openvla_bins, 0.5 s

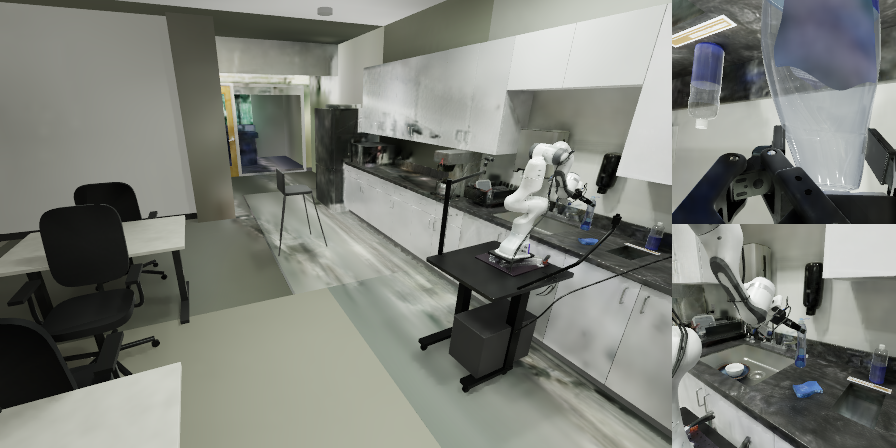R 1794 -138 2282, 84 54 5, 16 -34 93, 61. Camera 895, 0 -94 -35

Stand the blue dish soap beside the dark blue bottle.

181 139 103 128 140 133 60
